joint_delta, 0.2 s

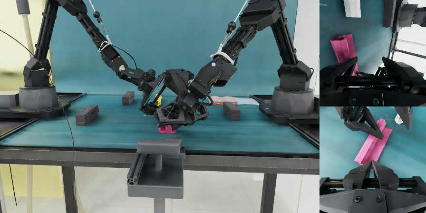R joints 41 39 0 -47 74 127, -173 -50 17, 65 31 -69, 45 -89 3, 0. L joints -15 23 28 -41 -22 -60, -94 -54 62, 1 -83 -55, 1 -55 83, 66. Camera -936 -62 265, 97 7 -23, 7 -100 0

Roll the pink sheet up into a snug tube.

R525437620425437527500 L497503503497505507502
